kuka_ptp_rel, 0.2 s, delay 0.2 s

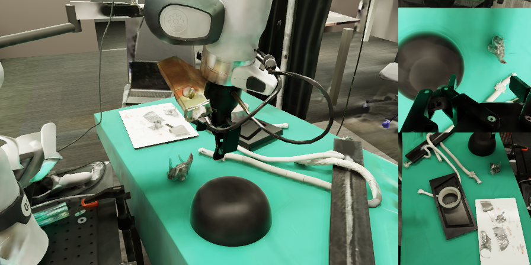R joints -9 -10 8 -147 20 129 -25, 411 41 148, -10 22 -97, -16 96 23, 79. Camera 260 -487 493, 21 84 -50, 97 -24 0

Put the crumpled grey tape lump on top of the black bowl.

PTP_REL {A1 1.83, A2 -1.31, A3 2.86, A4 -1.66, A5 -2.29, A6 1.86, A7 1.51}
GRIP(79.4)
